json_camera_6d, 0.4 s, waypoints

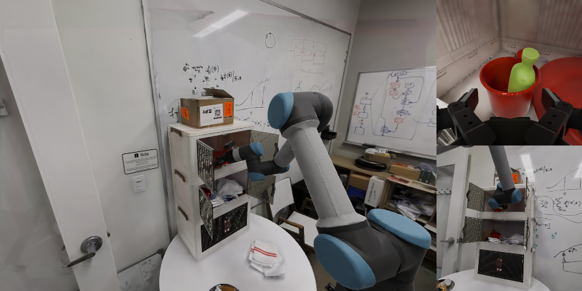R -29 97 1036, -81 27 52, 45 -27 85, 85. Camera 1016, -1 -95 -30
{"arm": {"position": [-0.029, 0.097, 1.036], "rotation": [-0.371, -0.924, -0.091, 0.454, -0.266, 0.850], "gripper": 0.085}}

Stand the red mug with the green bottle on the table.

{"arm": {"position": [-0.067, 0.110, 1.059], "rotation": [-0.362, -0.929, -0.072, 0.502, -0.259, 0.825], "gripper": 0.085}}
